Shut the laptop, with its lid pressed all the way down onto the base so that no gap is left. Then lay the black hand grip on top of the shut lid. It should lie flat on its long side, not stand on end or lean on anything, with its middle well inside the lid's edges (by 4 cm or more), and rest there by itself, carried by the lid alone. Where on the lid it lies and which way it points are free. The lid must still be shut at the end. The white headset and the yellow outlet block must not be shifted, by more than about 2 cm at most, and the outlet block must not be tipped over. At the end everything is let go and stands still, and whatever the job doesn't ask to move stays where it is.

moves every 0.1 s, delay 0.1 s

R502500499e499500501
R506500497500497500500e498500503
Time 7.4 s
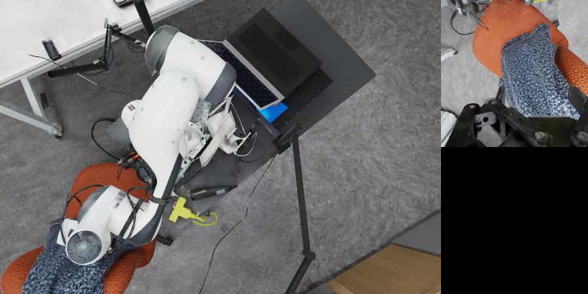C579 R404732226473596501552516416089e483644326

R513500494501493499500e495500507
R523501491501488499500e492500512
R532501489502483499500e488501517
R541501488502479498500e485501522
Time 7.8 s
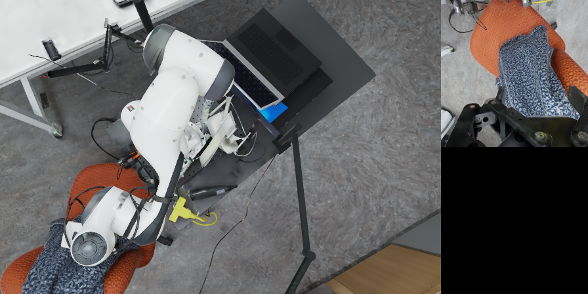C579 R408733224473596500557516419089e481644328

R549501488502475498500e480501526
R556502490503471497500e476502529
R563502493504467497500e471502531
R569503498504464497500e466503532
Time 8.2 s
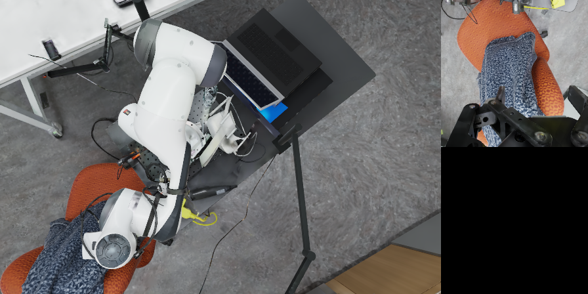C579 R422733219475597495575517436089e476644334

R575503503505461497500e461503532
R580503509505458497500e456504531
R583502515505456497500e451504529
R585502523506454497500e447505526
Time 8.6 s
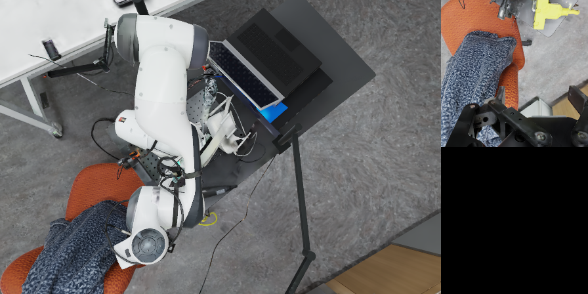C579 R446734218479597490594517470089e464644342

R585502531506452498500e443506522
R584502539506450498500e439506518
R582502547506449498500e436507512
R579503555506448498500e434508506
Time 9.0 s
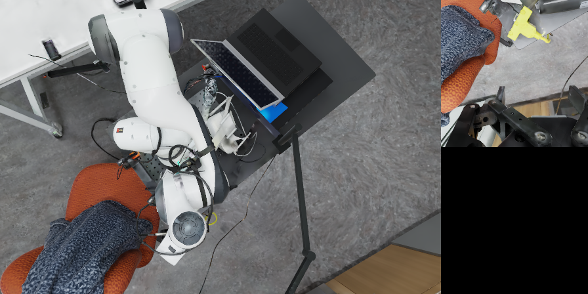C579 R473735225486598487597516518089e448644346

R574503563506448498500e433508499
R568503569506448499500e433508492
R561503574506448499500e434508485
R553503579506448499500e436508479
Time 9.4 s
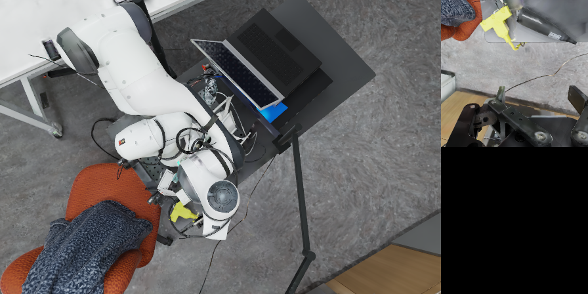C579 R497737242493599487575514565089e430644343

R545503582506448499500e440508473
R536503583506449500500e444508467
R527503584506450500500e448508462
R519502582506451501500e454508459
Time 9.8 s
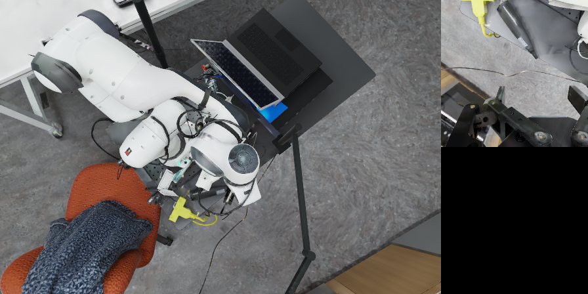C579 R513738265498599489533511594089e414645334

R512502580506453501500e459508456
R505502577506455501500e465507455
R500502572506458501500e470507455
R494502567506461501500e475507456
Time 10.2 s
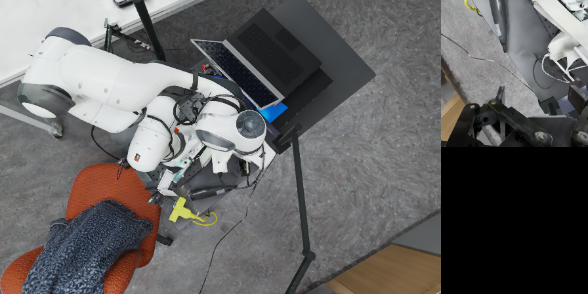C579 R519739289500600493486507599089e404645321

R490502561505464501500e479507458
R487502555505467501500e482507461
R486501548505471501500e486507465
R485500540504475501500e488507470
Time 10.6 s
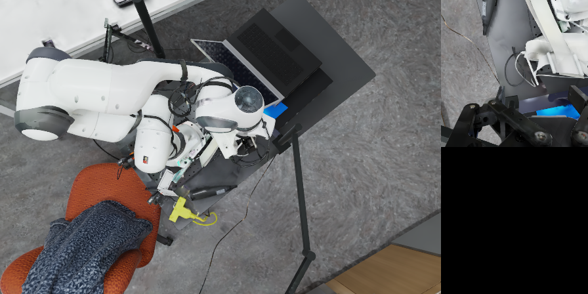C579 R518741307501600496453504588089e400646309

R486500532504479501500e490507475
R487499524504484501500e491506480
R489499516503488501500e492506486
R492498509503493501500e493506491
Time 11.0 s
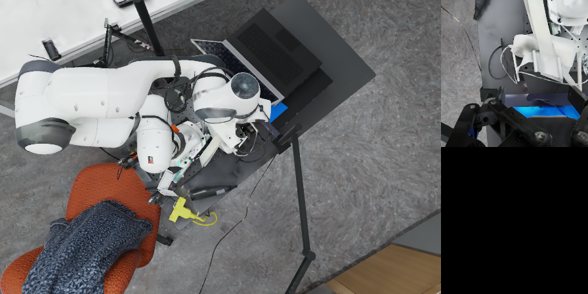C579 R515741317500600498436502577089e399646302

R493498504503496500500
R494498502503497500500
R494498501502498500500
R494498502
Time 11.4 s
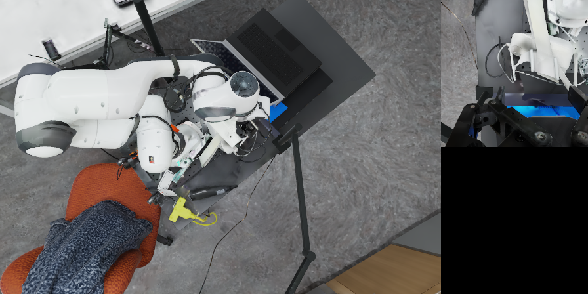C579 R515741318500600498433501575089e399646300

R495498502
R496498501
R498499501
hold
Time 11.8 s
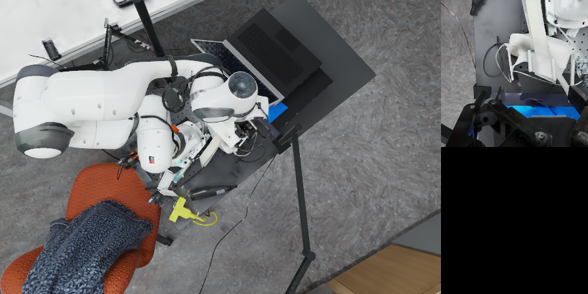C579 R514741318500600500432500574089e397647300

hold
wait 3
R499500505
R497501511
R496501526
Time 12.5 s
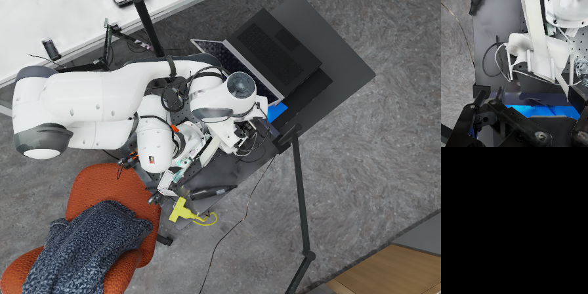C579 R513741319500600500432500574089e396648300

R495501539e505496511
R501501544e512491518
R509500542498502501500
R520496535498503501500
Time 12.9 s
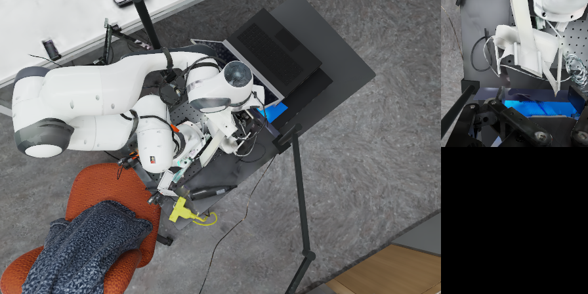C579 R511741329500600501430499572089e397648300

R529494531499503501500
R535489529499503501500e542474526
R537486529499503501500e543476528
R543479531499504500500
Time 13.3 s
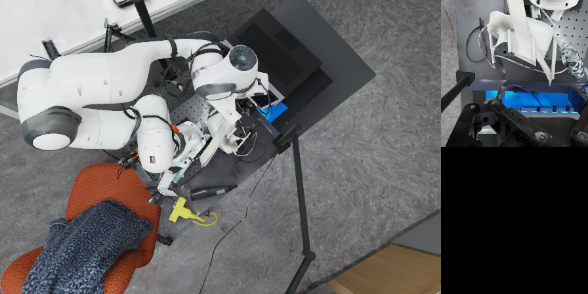C579 R515739338500600501430499572089e402644304

R546475534499503500500
R553472541499503501500
R561470550
R571472559
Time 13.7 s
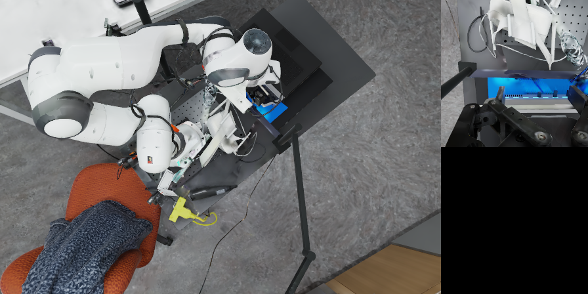C579 R523732345499600500432499573089e412639309

R576478564
R578488566
R579495567
R579505567
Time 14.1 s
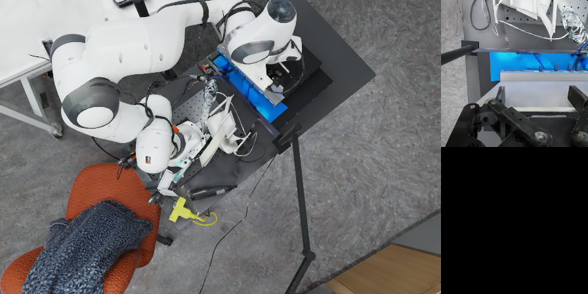C579 R538725359501600499432501573089e429634313

R580512567
R578522566
R578530566503502500500
R575539564504502500500
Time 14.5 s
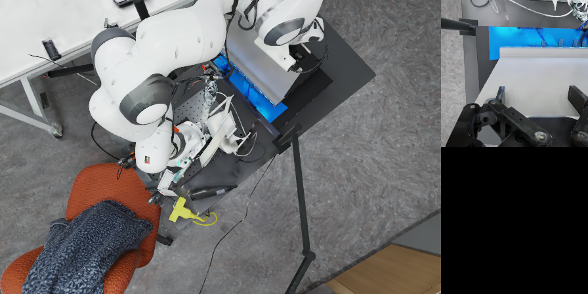C579 R555727373499600497431502573089e455633314

R572546563504502500500
R566555560504502500500
R562561557504502499500
R555569551503502499500
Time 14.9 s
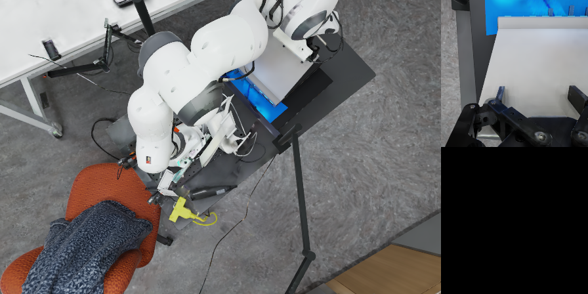C579 R571738386499600498431501572089e480640316

R550574546503502499500
R542575539502503499500
R536574533502503499500
R529567526501503499500e547550511
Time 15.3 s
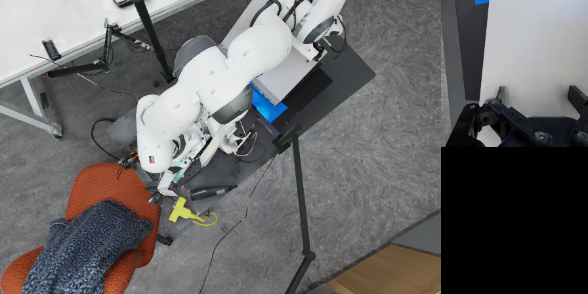C579 R581756397498600499431499572089e497652320

R524560521501503499500e541546507
R519550517501503498500
R516542514502503499500
R513529511502503498500
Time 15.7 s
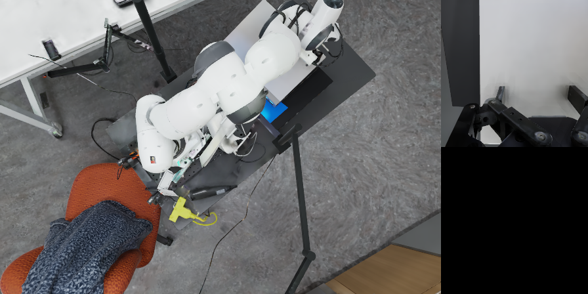C579 R585772400498600498431500572089e506662323

R511518509502503498500
R510510508501503497500
R509506507501503497500
R509506507501502498500
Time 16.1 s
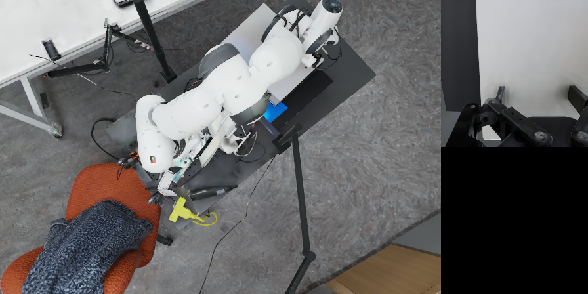C579 R586776401497600499431499572089e509665323

R508506507501502498500
R506506507501502498500
R504506505
R502504503
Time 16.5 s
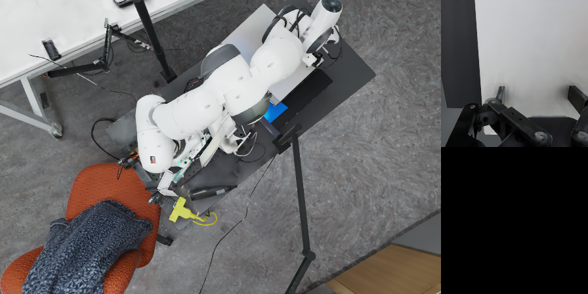C579 R588777402499600499432500573089e510666324

R501502501
hold
hold
R499498498
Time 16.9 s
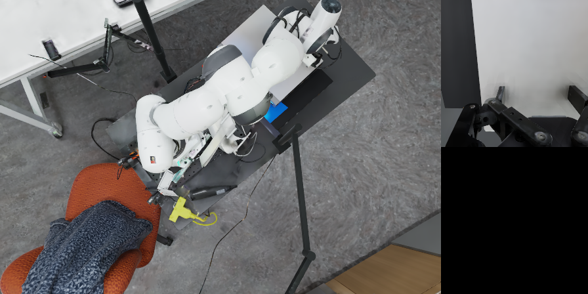C579 R589778403499600500433500574089e511668324

R499498498
R499498498
R499498498
R499498498
R499499498
R499499498
R499499499
R499499499
R499499499
R499499499
R499499499
R499499499
R499502499
R499505498
R499508499
R499511499
R499513499e508509494
R499516499e509511493
R499518500
R499519500
R499520501
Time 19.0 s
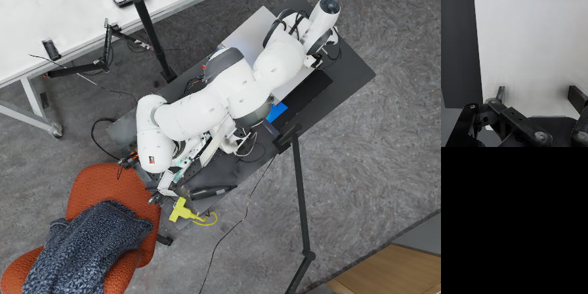C579 R589780403500600499432501573089e512668322

R499519502
R499519502
R499520502e510514496
R500500500500500500500
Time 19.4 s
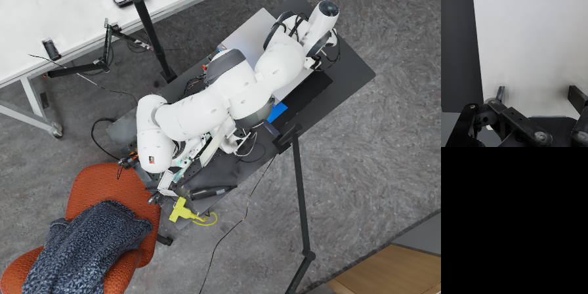C579 R589782402500600499431501573089e512670322

hold
hold
R498502499
R497504499
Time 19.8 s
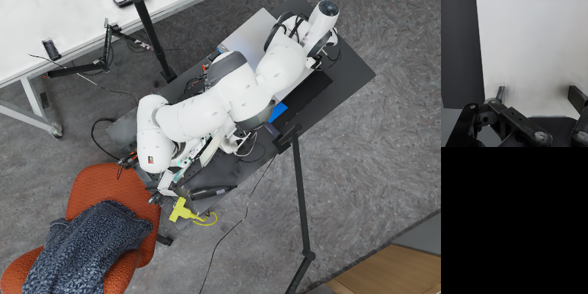C579 R589781402501600500431501572089e513670321

R497504499e498499506
R498504500e498499506
R499502500
hold
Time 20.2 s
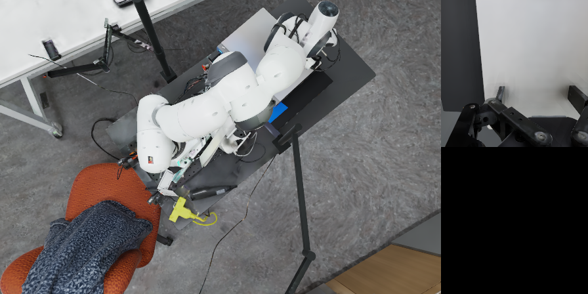C579 R589782402501600499431501572089e513670321

hold
hold
hold
hold
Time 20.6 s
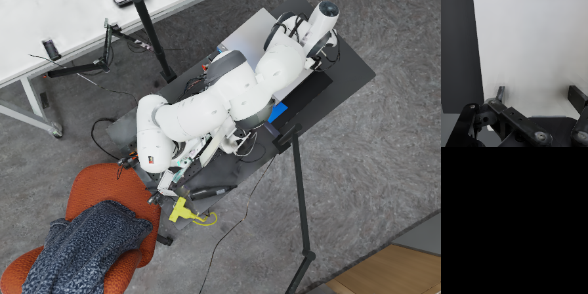C579 R588782402500600499432501573089e513670321

hold
hold
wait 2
R500497497
R498493495
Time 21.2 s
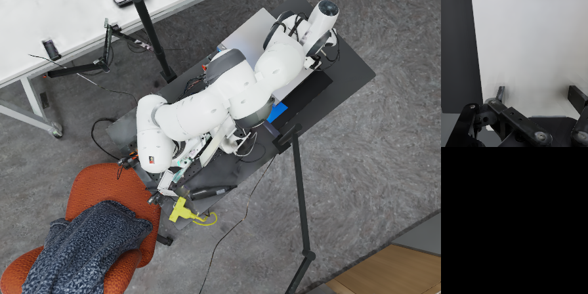C579 R588782402500600498432501573089e512669322

R492481484
R486469474
R472455456
R459446442
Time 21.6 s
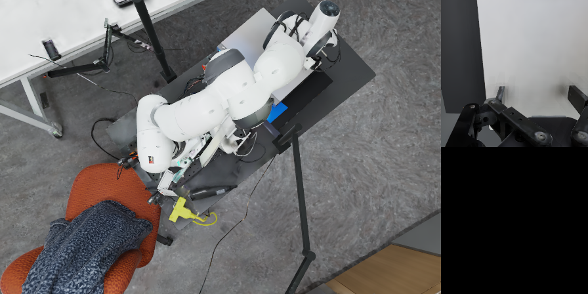C579 R587779400499600499432500573089e510666320

R445450430500501500500
R435459423
R427475419499503500500
R423487417499505501500
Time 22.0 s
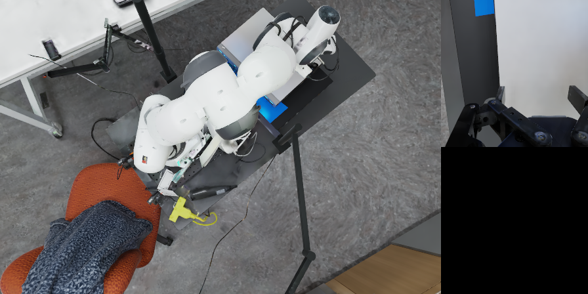C579 R576765385496600502433496574089e497650310

R421495417499506502500
R423498416499507502500
R426499414498508502500
R429499413497509501500
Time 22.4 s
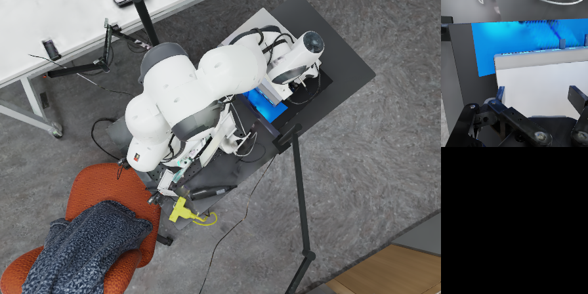C579 R555763365488599508439486578089e474637308

R434498411497510501500
R435497409497510503500
R438496409497510505500
R440496412499510506500
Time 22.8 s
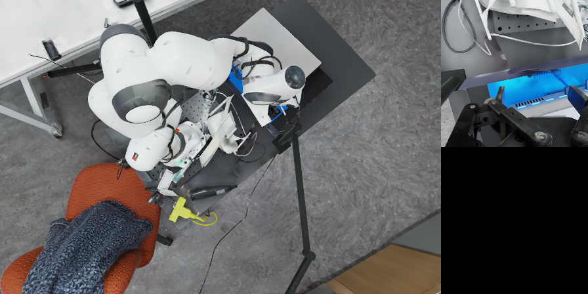C579 R537763342484598512448481584089e450633316

R443497414500510507500
R445498415501510508500
R449499414501510508500
R452500411501510509500
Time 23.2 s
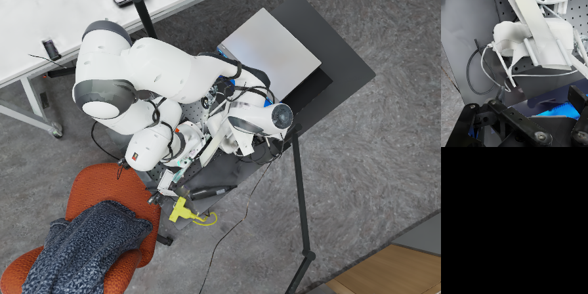C579 R523763317479596517460476588089e438633319

R455500408500509509500
R458500407500508510500
R460500407500507509500
R461501408501506509500
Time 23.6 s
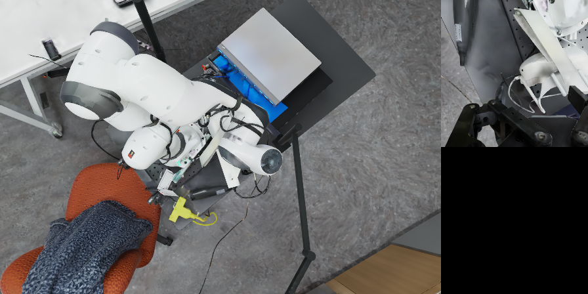C579 R512762291476594522471471591089e437633317

R462505409501504509500
R464509409502503509500
R465528419501501508500
R466546429501500507500
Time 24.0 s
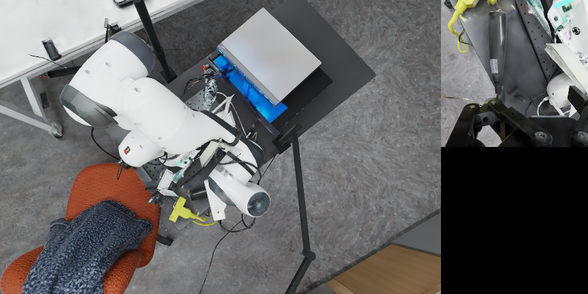C579 R501763265473593525479469593089e443632311

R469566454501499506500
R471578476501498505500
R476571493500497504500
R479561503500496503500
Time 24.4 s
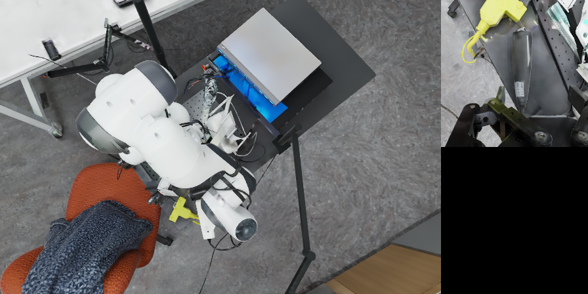C579 R493779252471592527482467593089e453632296

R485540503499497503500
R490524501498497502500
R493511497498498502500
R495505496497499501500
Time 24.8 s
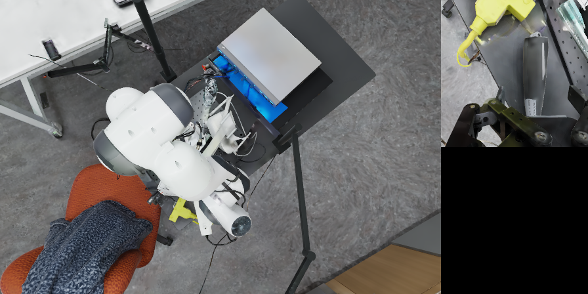C579 R489791255469591528480465592089e461634286

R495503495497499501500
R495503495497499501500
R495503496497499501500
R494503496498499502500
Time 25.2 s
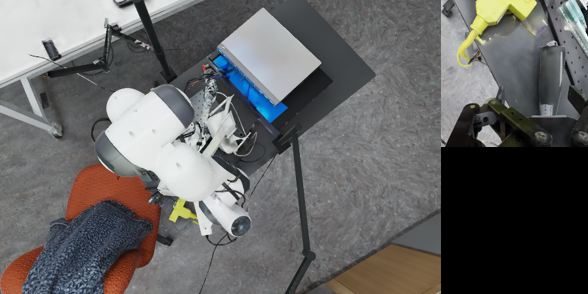C579 R489792254470591527480466592089e461635286

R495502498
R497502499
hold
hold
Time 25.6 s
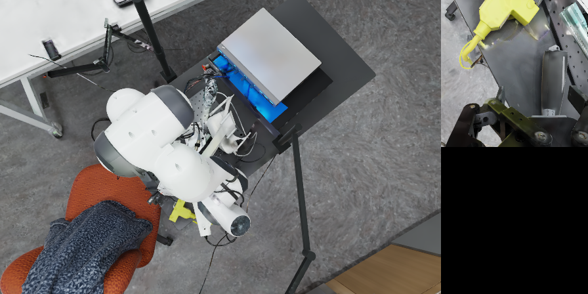C579 R488792253468591526480467592089e461635285

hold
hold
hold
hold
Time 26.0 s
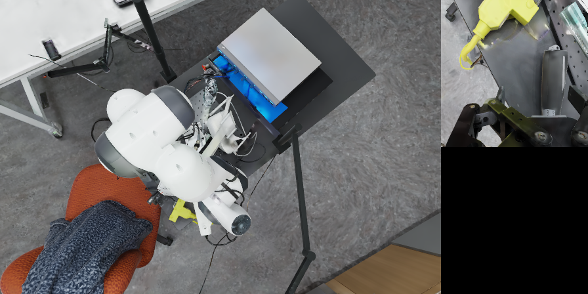C579 R488793254468591526480467592089e461635285

hold
R505499506
R510499512
R516499522499499502500
R522498531499500504500
R523501537499500505500
R521503541500500506500
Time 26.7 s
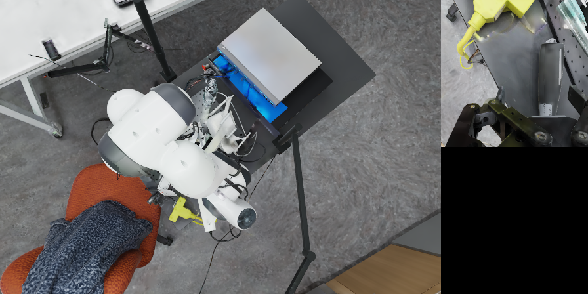C579 R492793258466591523480469593089e463635286

R510511535501500506500
R501519528501501506500
R493523520502502504500
R490526514501501503500
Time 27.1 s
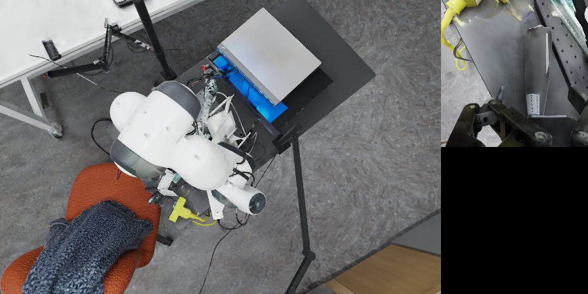C579 R495796267461589522480469593089e467636286

R489525510
R489523508
R490520506
R491517505
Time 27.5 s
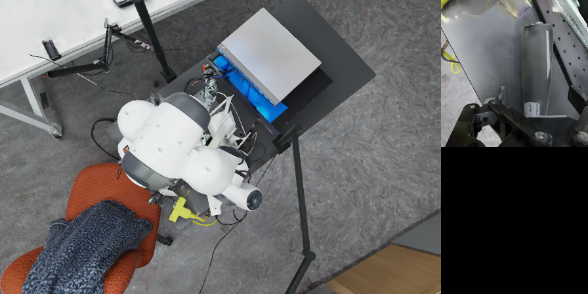C579 R492803270460589523481468593089e472639280

R494511503
R496506502
R498502500
R498501499
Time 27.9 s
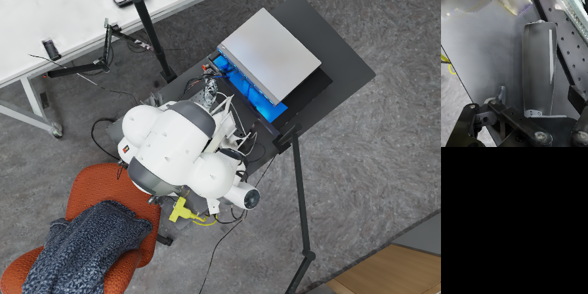C579 R491806271460588523482467593089e474641278

R498500499499500500460
R499500500499500500460
R499500501500500500460
R499499501500500500460
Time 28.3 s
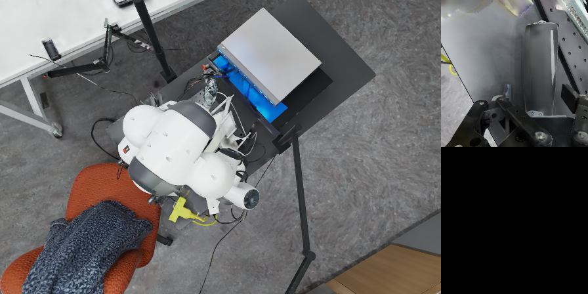C579 R491806271460589523482468593069e474641278

R499499501500500500460
R499499500500500500460
R500499499500500500460
R500499500500500500460
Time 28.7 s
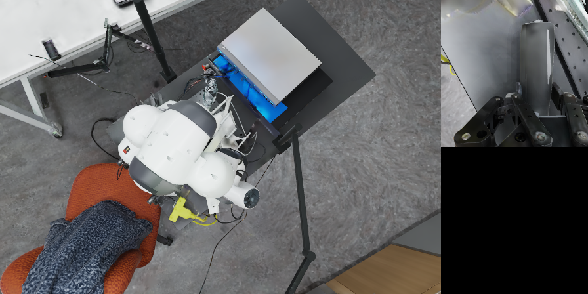C579 R491806271459588523482468593045e475641278

R500499500500500500460
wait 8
R500494500
R500489499
R500471499
R499453500
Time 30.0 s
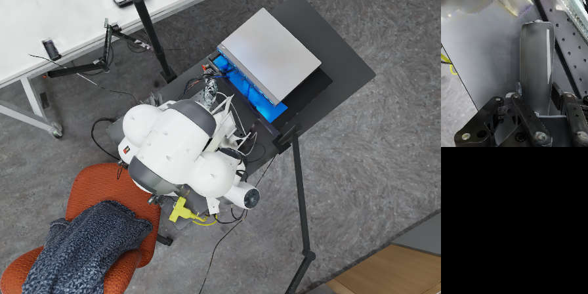C579 R491806270460589522482468593045e473640279

R499429500
R499410500
R501399506
R504396513
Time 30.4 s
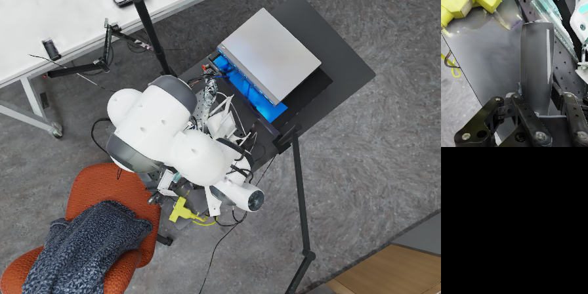C579 R491790269458588523484468593045e462634292

R515409534500498497490
R526423552501498497490
R537448569501498498490
R542468579
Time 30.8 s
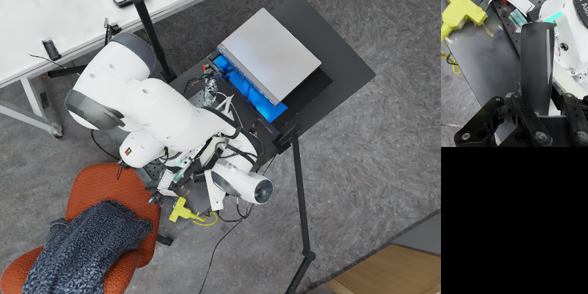C579 R496765278460589522482469593045e442632312

R546484583
R547491585502500502490
R549494585503501502490
R552495586504501503490
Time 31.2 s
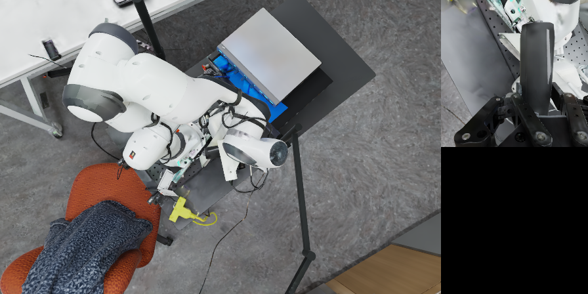C579 R507760301461590519480471594045e437633316

R554497587504501503490
R557499588504501502490
R558500590505502502490
R559501591505502503490
